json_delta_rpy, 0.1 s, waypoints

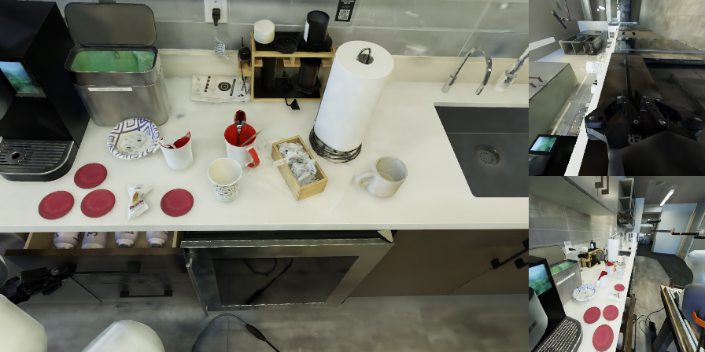R 325 299 79, 45 -89 4, 0 -4 -100, 25. Camera 13 -203 1047, 56 -3 -82, 2 -100 5

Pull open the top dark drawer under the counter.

{"arm": {"position": {"x": -0.3, "y": -5.8, "z": 0.0}, "rotation": {"roll": 2.6, "pitch": 0.0, "yaw": 0.5}, "grip": 0.00}}
